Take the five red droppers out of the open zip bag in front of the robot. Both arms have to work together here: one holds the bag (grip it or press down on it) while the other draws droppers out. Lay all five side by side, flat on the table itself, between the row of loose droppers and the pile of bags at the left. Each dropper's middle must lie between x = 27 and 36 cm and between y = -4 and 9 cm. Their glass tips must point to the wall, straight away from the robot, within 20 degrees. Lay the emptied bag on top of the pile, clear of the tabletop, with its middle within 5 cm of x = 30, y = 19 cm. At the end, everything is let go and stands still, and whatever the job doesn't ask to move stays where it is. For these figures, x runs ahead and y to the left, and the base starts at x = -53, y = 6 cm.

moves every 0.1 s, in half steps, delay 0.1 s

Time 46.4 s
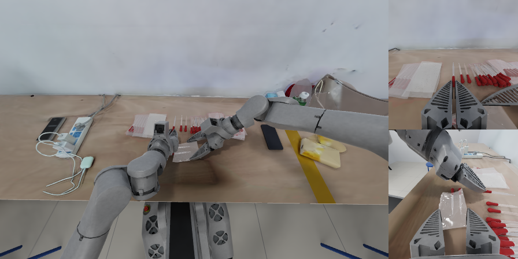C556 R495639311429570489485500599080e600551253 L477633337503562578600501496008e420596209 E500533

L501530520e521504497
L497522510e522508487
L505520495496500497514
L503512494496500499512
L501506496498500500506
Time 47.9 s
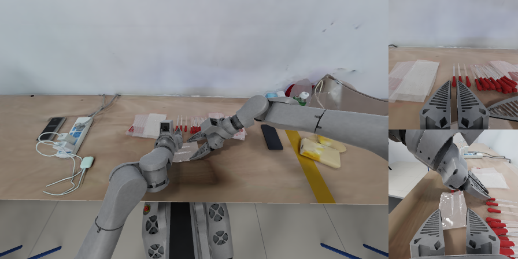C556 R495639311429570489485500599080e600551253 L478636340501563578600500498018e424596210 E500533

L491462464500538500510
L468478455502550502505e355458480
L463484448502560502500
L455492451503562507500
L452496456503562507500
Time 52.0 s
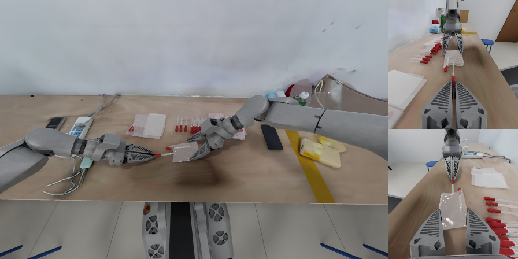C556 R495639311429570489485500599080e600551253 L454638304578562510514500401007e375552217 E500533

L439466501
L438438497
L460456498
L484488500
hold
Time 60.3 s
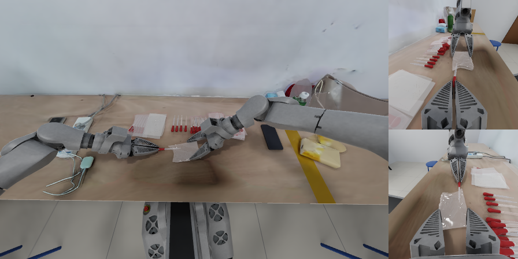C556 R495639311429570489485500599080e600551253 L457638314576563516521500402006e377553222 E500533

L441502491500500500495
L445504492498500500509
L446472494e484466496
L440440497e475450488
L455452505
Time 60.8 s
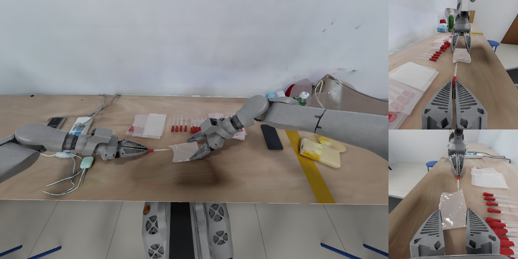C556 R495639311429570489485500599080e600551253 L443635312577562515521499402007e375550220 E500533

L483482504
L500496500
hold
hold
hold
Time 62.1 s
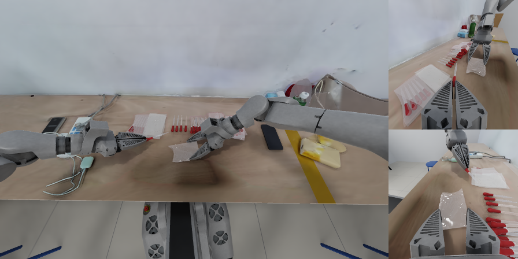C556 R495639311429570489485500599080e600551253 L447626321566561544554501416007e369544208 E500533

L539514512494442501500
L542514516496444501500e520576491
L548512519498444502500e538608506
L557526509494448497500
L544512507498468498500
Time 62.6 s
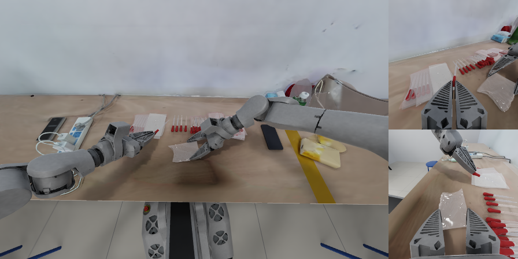C556 R495639311429570489485500599080e600551253 L454628329534562571590502456007e373556205 E500533

L547504513500464498500
L539510524498452498500
L555510525499450496500e635626541
L544506517499464496496e618596522
L538508504499478496500
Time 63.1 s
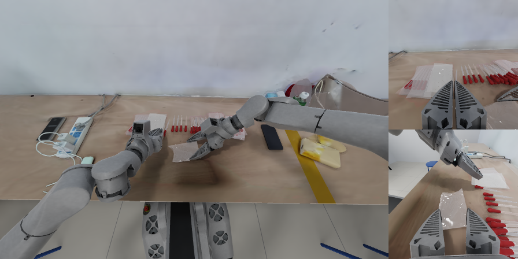C556 R495639311429570489485500599080e600551253 L462629335505562578600502493002e393580213 E500533

L500500500500500500500
L500500500500500500500
L487496506502494502500
L502498502500496500509
hold
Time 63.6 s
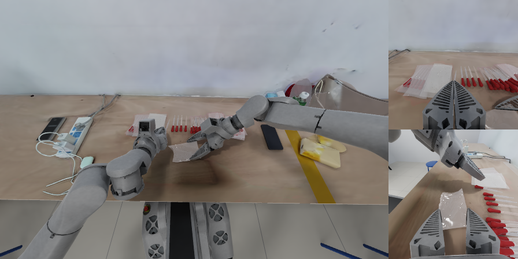C556 R495639311429570489485500599080e600551253 L463628336500561579600501499000e403587212 E500533

Le489490508
Le487490506
L489498504
L496500501
hold
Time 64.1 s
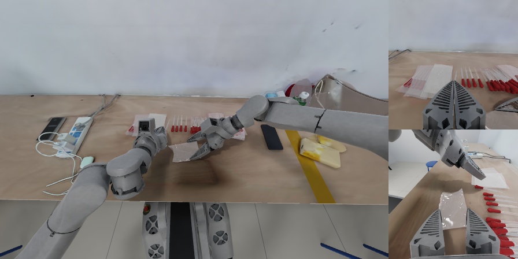C556 R495639311429570489485500599080e600551253 L463628337500561579600501500000e402587213 E500533

hold
hold
hold
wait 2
L497506491500506500526
L496512483500514500526
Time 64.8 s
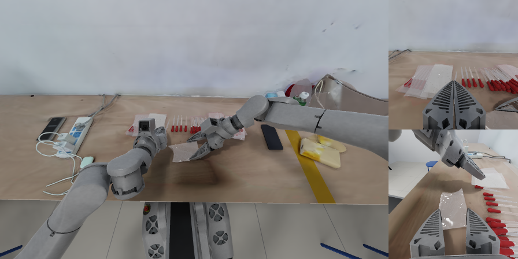C556 R495639311429570489485500599080e600551253 L463628337500561579600501499006e402587213 E500533

L496510485500510500515
L494512485498508500500e501512470
L496510483498508500500e505516466
L506520477496510499500
L504512486498506500500
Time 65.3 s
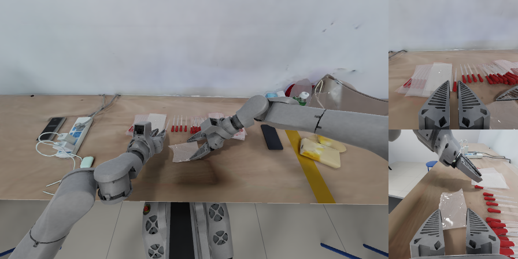C556 R495639311429570489485500599080e600551253 L462630334507561579600501490026e398586208 E500533

L495506491500504500500
L498506490500506500500e499506480
L496508489500506500500e499506478
L505514483496508499500
L500510486498506500500
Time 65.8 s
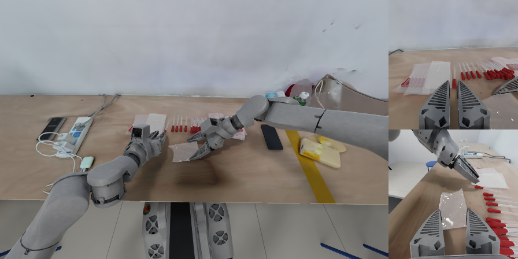C556 R495639311429570489485500599080e600551253 L461632332511562578599501485026e396586204 E500533

L499504492
L499502496
hold
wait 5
L506508513500488500500
L511514524500478500500
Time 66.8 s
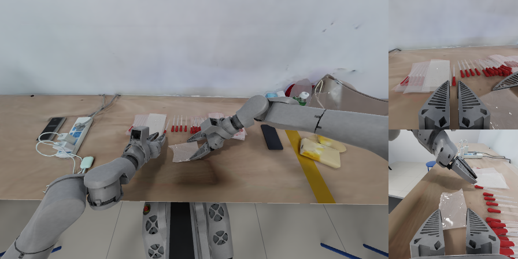C556 R495639311429570489485500599080e600551253 L461633331511562578599501485026e396586203 E500533

L517508519498484498500
L512504514500492498500e548526501
L506512511500494500500e545526495
L516524498
L514518498
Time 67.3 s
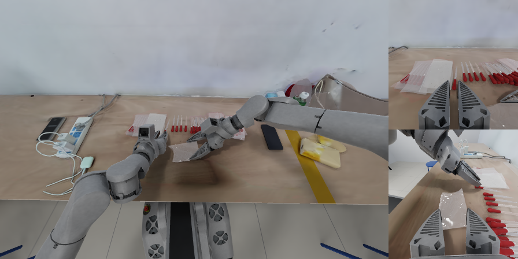C556 R495639311429570489485500599080e600551253 L462635335502562579600501496026e407593205 E500533

L514510498
L514504498e528514492
L512502500e532516491
L519506495
L517504496
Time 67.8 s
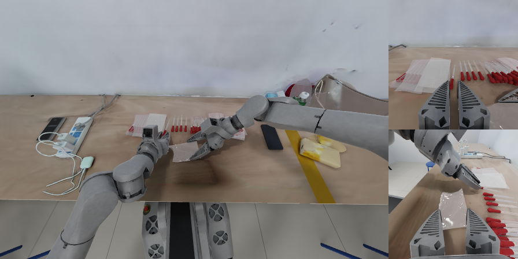C556 R495639311429570489485500599080e600551253 L465637335502562578600501496026e412595204 E500533

L512504498
L509504497
L507504497e513506496
L504504499e513506496
L505504497
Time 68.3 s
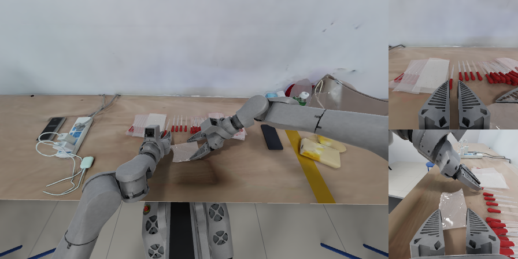C556 R495639311429570489485500599080e600551253 L466637335502562578600501496026e414596204 E500533

L505504497
L505504497
L505502497
L505502497
hold
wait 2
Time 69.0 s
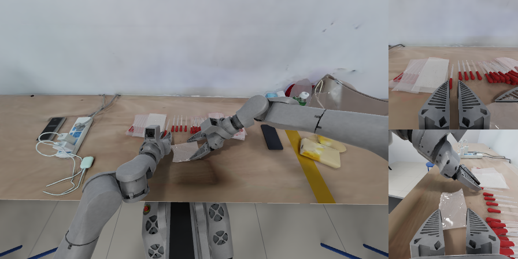C556 R495639311429570489485500599080e600551253 L466637335502562578600501496026e415596203 E500533

hold
L498494500
L496488499
L493488495
L489488494502502500500
L487494494
L485496494500502500500e494502487
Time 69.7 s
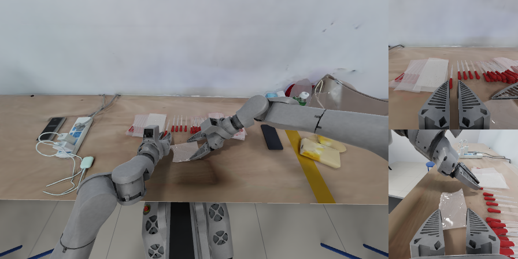C556 R495639311429570489485500599080e600551253 L466635333504562578600501495026e414596202 E500533

L489496492
L491496493500502500500
L491496495
L490498498
L494498501
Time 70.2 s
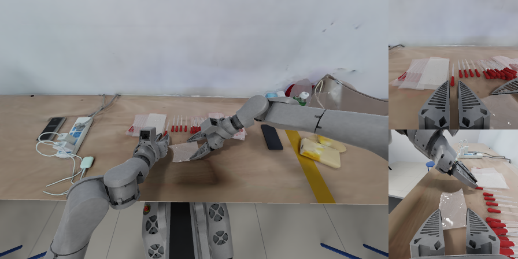C556 R495639311429570489485500599080e600551253 L465635331506563577600500493026e413596200 E500533

L493498503
L493496503
L493496503
L495496503
L497498504
L497498504
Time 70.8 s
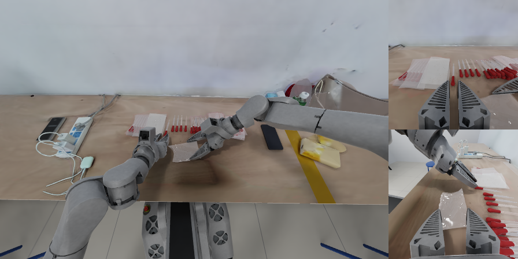C556 R495639311429570489485500599080e600551253 L464635331506563578600500493026e412596200 E500533

L497498504
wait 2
L499502508502502500500
L498506514
L498512514
L500512512
L501512508
L501512504
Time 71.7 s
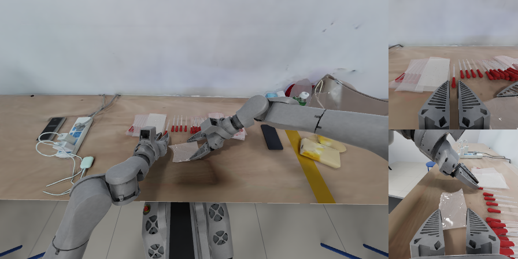C556 R495639311429570489485500599080e600551253 L464637333506562578600500492026e411595201 E500533

L502508502500502500495
L502504500500502500495
L500500500500500500495
L500500500500500500495
L500500500500500500495
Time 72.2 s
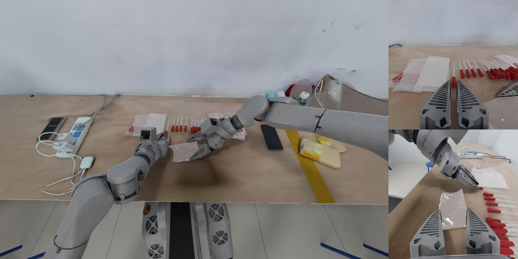C556 R495639311429570489485500599080e600551253 L464639334507562578600500491019e410595201 E500533

L502500500500500500495
L502500500500500500495
L500500500500500500495
L502490502500500500495
L503480505500500500495
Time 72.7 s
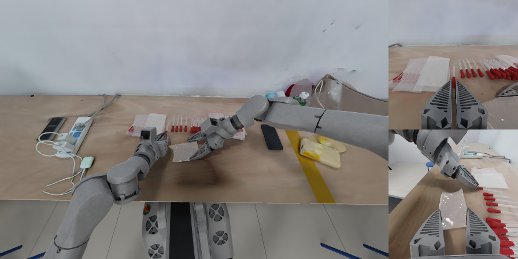C556 R495639311429570489485500599080e600551253 L464638334507562578600500491010e411595201 E500533

L510474514500500500495
L513476520500500500495
L508486513500500500495
L503494505500500500495
L502500500500500500509
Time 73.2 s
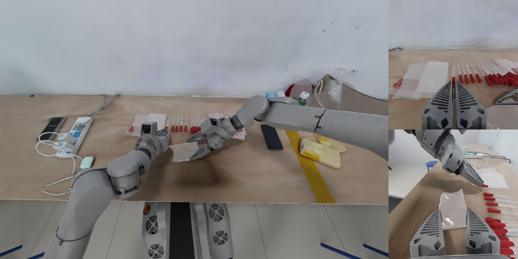C556 R495639311429570489485500599080e600551253 L465634337506562578600500492007e413595205 E500533

hold
hold
hold
hold
L505504509500494500500
L506508517500488500500
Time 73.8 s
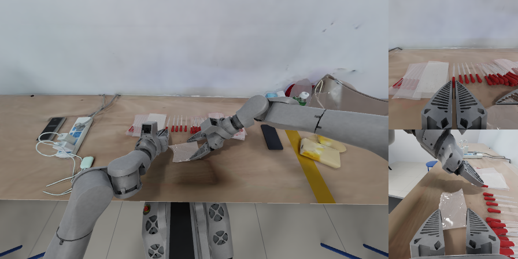C556 R495639311429570489485500599080e600551253 L465634337506562578600501492008e414595205 E500533

L507506519500486498500
L506506515500490498500
L505506509
L501508508500496500500
L501504506e521506497
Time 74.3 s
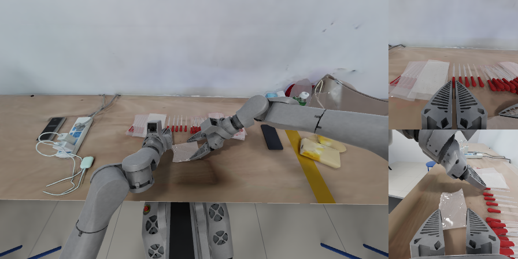C556 R495639311429570489485500599080e600551253 L467637340500562578600500500008e420596208 E500533

L501504504e519506495
L504514499
L500518498
L498510498500500500514
L499506496500500500512
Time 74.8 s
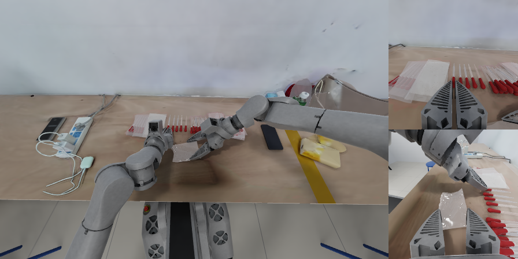C556 R495639311429570489485500599080e600551253 L467638342499562578600500501010e422597208 E500533

L498504498500500500506
L500502498
hold
L500504498
hold
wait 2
